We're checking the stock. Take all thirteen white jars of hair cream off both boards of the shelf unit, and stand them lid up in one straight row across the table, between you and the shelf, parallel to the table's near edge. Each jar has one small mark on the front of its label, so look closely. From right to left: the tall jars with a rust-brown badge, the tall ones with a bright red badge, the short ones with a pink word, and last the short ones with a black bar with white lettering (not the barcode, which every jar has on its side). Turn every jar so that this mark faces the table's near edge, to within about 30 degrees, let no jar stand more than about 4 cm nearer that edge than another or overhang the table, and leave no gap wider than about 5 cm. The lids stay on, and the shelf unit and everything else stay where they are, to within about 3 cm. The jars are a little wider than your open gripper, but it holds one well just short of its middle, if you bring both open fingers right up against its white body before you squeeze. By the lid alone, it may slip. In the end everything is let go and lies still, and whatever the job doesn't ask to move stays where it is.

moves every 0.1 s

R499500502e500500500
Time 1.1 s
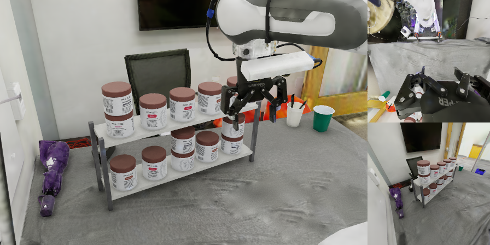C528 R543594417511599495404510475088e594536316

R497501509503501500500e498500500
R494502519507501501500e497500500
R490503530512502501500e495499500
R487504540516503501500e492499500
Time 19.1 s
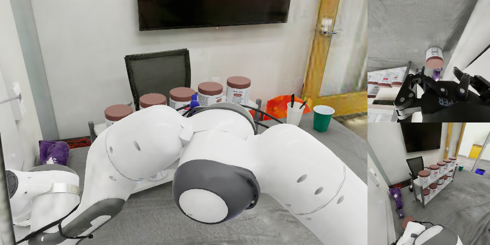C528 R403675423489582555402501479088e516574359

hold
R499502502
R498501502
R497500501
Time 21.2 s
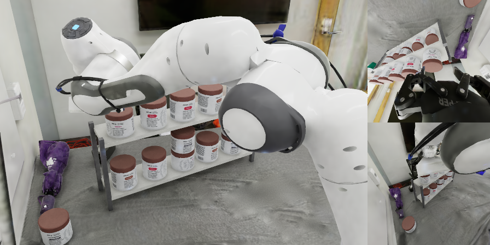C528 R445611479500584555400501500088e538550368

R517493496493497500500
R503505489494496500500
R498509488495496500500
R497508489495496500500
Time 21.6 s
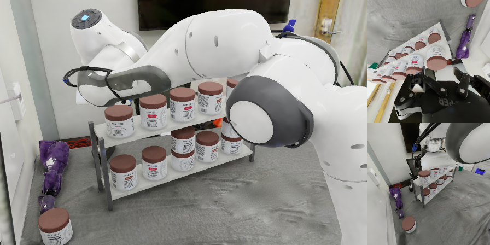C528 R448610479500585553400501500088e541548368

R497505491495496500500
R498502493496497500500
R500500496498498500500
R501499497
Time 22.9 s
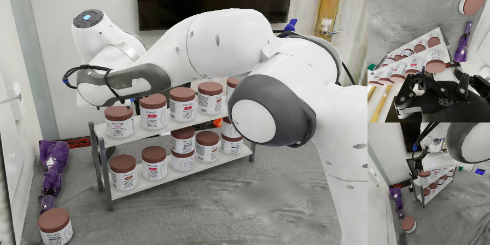C528 R448613477499587550400501497083e541548367

R499537511500500501494
R495544517501500501506
R493547521502500502506
R491545522502500502506
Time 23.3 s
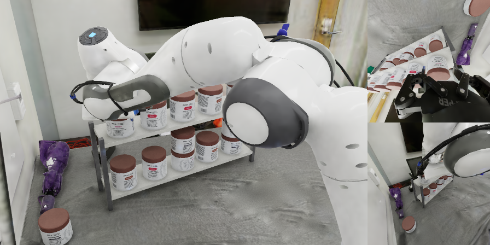C528 R450624479500588548400502497086e539550369

R491537527502500502500
R491528532502500502500
R490517534503500502500
R489508535503499501500
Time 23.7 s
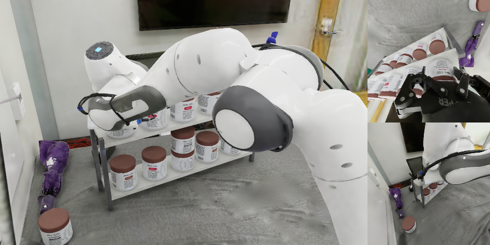C528 R450633484500588548400501498086e536553372

R487502528503499501500
R487501521503499501500
R488501517503499501500
R489502514
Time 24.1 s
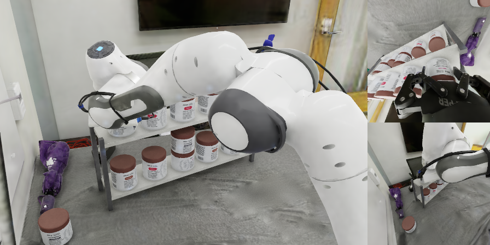C528 R450633487499588548400501497086e535555374

R490502513
R490502512
R491501511502499500460
R492500508502500500460
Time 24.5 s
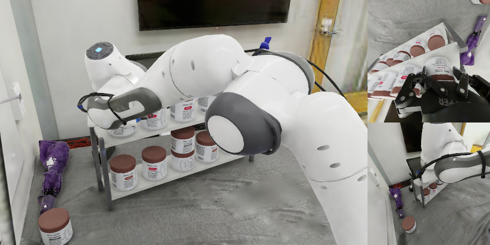C528 R448634490499587549400501497084e534557375

R495499505502500500460
R497498502501500500460
R501490495501500500460
R503482488
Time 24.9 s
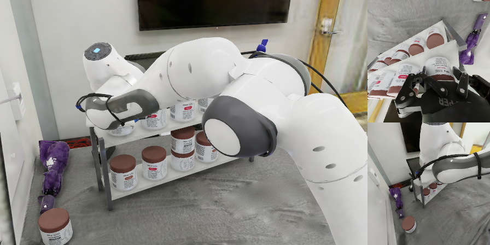C528 R447634491499587550400500496084e533558376

R505475482
R506468476
R508469478
R513474482
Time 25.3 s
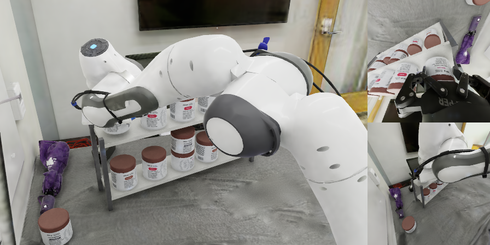C528 R444630488497587550400499495084e534557375

R516481487
R518486490
R517488490
R516488490
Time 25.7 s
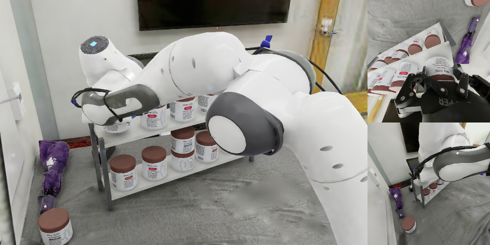C528 R445628487497587550400500495084e535556374

R514488490
R511490492
R508494494
R504499498
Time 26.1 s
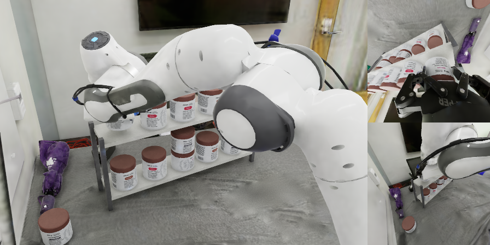C528 R448625484499586550400501496084e537553371

R501502500
R499503502
R497502503
R496500503
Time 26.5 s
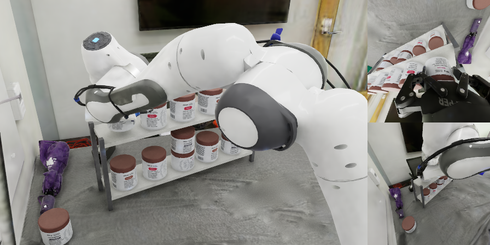C528 R449626484499587550400501497084e538552371

R496499503
R496499503
R496499503
R496499503
R496499504
R501499489
R505500475
R509501463
R519503453
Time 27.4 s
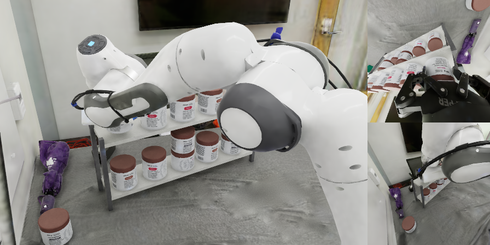C528 R448626479500585552400502497084e539550368

R527505449
R533506450497499501490
R541512458497497502490
R547518467497496502490
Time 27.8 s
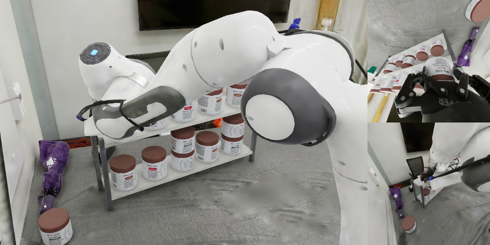C528 R454627469500585553400502496084e546544363

R549521474497496502490
R551525483497495502490
R549526491497495502490
R546525495497495502490
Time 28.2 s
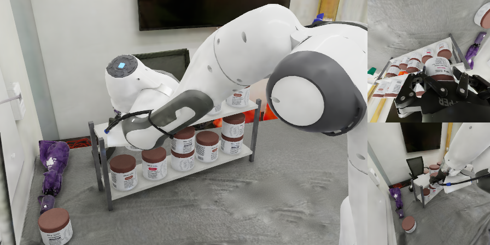C528 R467634468498585552400502494084e553539362

R544525500497494501490
R543524503497493501490
R542523505498493501490
R543522506498493501490
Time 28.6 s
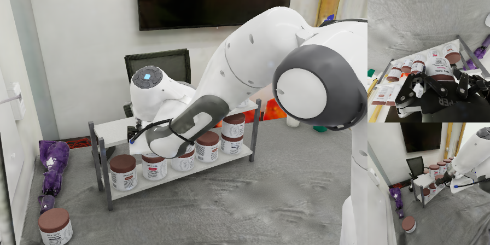C528 R478642472496586551400501491084e557538364

R543522506498492501490
R541521506498492501490
R542521506498492501490
R542522507498492501490
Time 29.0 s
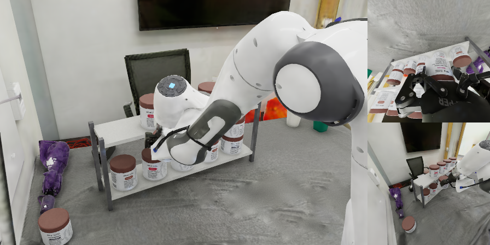C528 R490650476494586551401501486084e558538366

R540522507499493501490
R540523508499493501490
R539524510499493501490
R538525511499494501490
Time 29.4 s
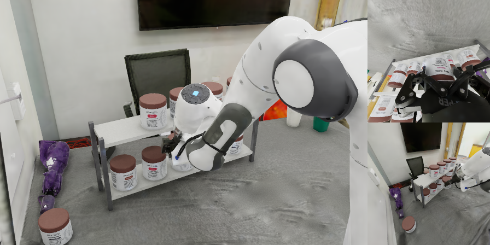C528 R502656480491586550402501481084e560539370

R537527511498494501490
R536529510498494501490
R534528509499494501490
R533531505500495501490
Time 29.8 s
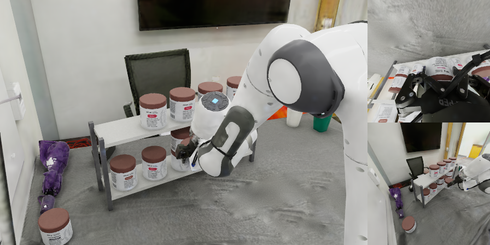C528 R512665484489587549403502476084e560541376

R532534501500496501490
R529535498500496502490
R525538493499496502490
R523540490500497502490
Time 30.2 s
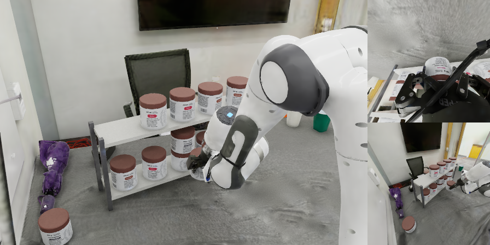C528 R521676484487587548404501473084e559545382

R520539487
R516540483
R514540480
R515538480
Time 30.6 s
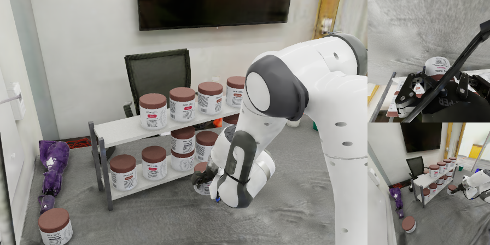C528 R524689479485587547404499471084e554550388

R514537482
R512537484
R510531490
R510525495
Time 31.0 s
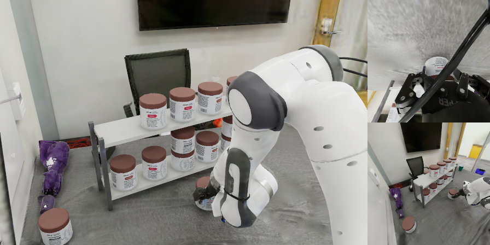C528 R525700473485587546404499471084e548557392

R509516500
R507509504
R506503506
R506502505
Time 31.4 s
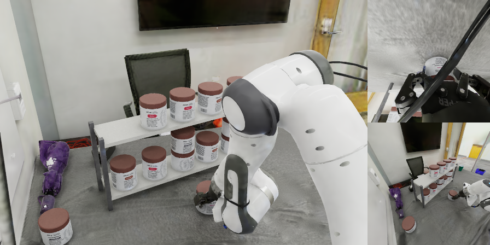C528 R526703473484587547404499470084e546560394

R507502504
R507502503
R507502503501501499514
R507502502501501499505
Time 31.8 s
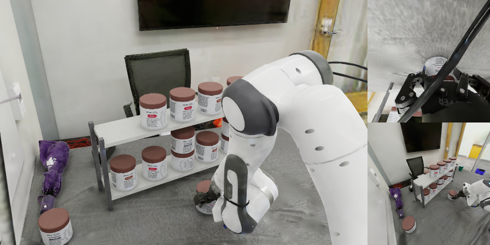C528 R526703474485587547404499471085e545561394

R507502502501500499505
R506502500
R504503499
R504503498
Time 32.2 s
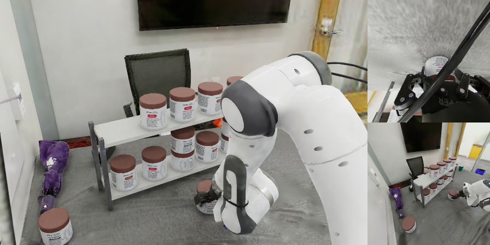C528 R527703474485586548404500471088e545561394

R504502498
R503502498
R502501498
R502500498
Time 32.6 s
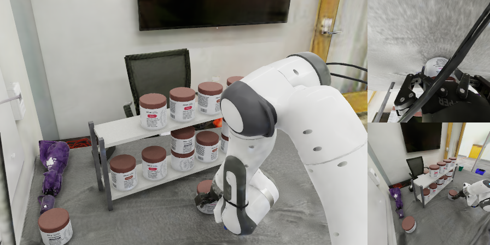C528 R527704474485586548404500471088e545562394

hold
R502495494
R503492490
R505483484
R505473479
R505459476
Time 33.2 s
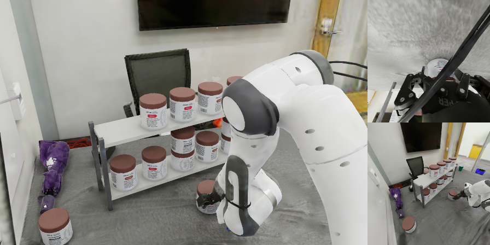C528 R529702472486586548404500471088e546559392

R503448474
R502442472
R503440470
R503440468
